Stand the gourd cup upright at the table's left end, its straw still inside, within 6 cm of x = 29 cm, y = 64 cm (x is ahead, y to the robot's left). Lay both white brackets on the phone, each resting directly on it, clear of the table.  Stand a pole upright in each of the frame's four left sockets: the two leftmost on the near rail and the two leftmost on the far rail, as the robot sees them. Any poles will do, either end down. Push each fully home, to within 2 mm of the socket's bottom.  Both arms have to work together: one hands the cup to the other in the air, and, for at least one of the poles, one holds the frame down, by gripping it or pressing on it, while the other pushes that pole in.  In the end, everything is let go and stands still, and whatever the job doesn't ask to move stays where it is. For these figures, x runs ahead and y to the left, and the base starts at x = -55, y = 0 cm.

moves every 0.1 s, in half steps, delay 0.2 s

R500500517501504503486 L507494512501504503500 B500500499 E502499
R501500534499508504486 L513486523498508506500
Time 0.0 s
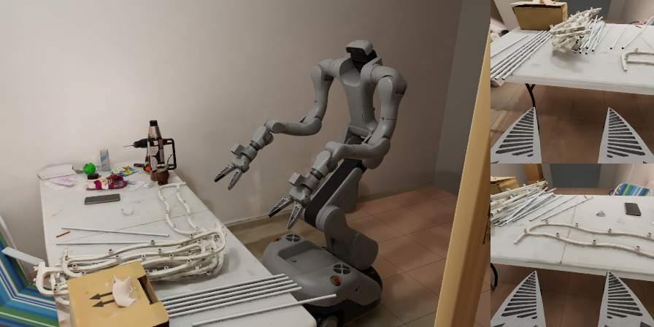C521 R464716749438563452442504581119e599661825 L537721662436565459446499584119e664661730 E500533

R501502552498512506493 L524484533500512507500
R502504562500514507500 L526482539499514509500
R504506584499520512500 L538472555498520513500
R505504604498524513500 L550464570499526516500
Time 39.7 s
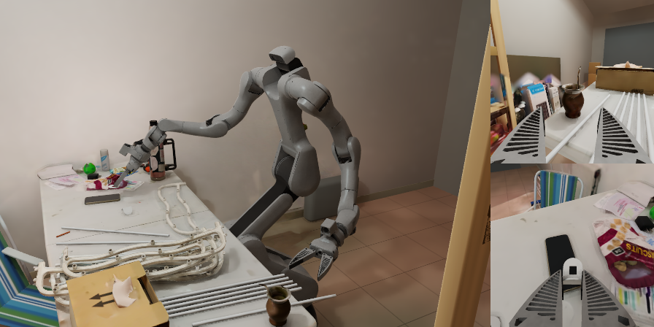C521 R327721766435576495496503600035e467650768 L551717564441513420419500559098e614643678 E500533

B501478518
B501479518
B502479518
B502479519
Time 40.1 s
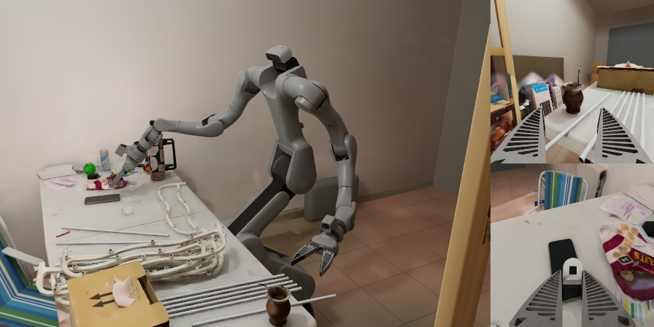C521 R322721764436576493492503600035e462650771 L554717570444513418417500556098e612643686 E500533

B502479519
B501479519
B501479518
B501479518
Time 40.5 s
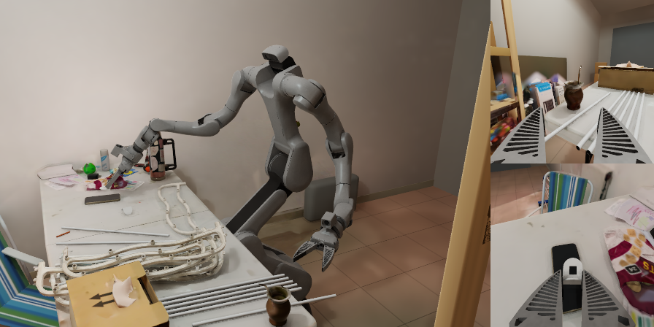C521 R317721761436576491489503599035e457650773 L556717576448513416415500553098e610643695 E500533

B502479518
B502478518
B502478518
B502478518
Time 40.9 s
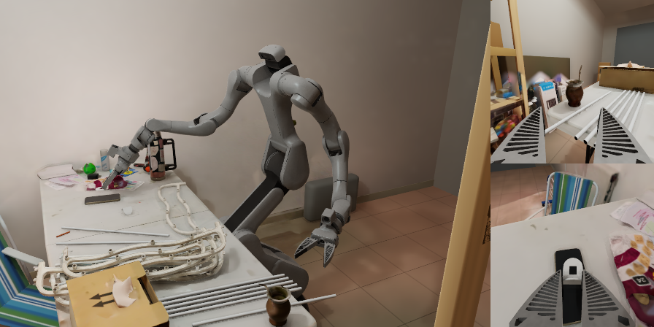C521 R313721758436576488485503599035e452650776 L558717582451513414413500550098e608643703 E500533

B502479518
B502479518
B503479518
B502484513
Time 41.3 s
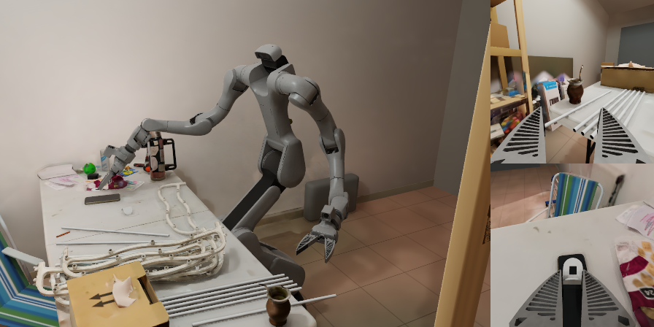C521 R309721756437576486482503598035e447650778 L560717588454513412412500547098e606643710 E500533

B502489508
B502493504
hold
hold
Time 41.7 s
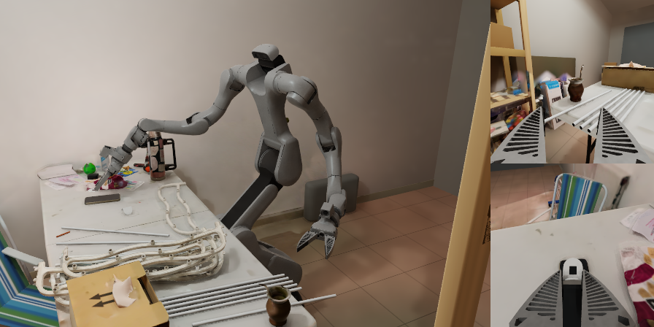C521 R306721755437576485480503598035e444650779 L561717592456513411411500545098e604643715 E500533

hold
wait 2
R499508502
R499514502
R496532502501502498500
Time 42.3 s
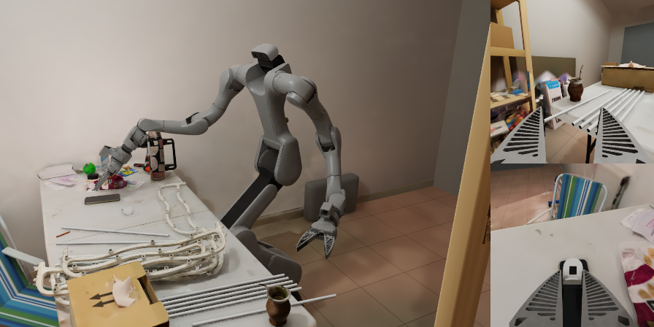C521 R306722755437576485480502598035e443650779 L561717592456513411411500545098e604643715 E500533

R493544503
R494540498
R495534497
R495524497
